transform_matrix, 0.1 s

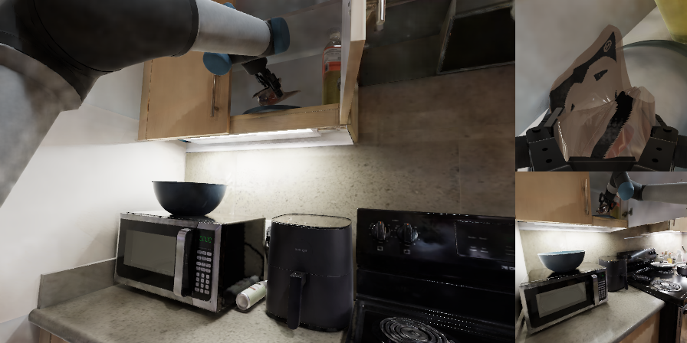R 766 43 738, 89 -21 -41, -43 -71 -55, 58. Camera -30 -256 376, 91 40 9, 40 -92 4
matrix: 0.176 -0.428 0.886 0.766 -0.666 -0.715 -0.213 0.043 0.725 -0.553 -0.411 0.738; gripper: 0.058

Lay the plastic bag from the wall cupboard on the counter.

matrix: 0.174 -0.428 0.887 0.704 -0.665 -0.715 -0.214 0.041 0.726 -0.553 -0.409 0.742; gripper: 0.018
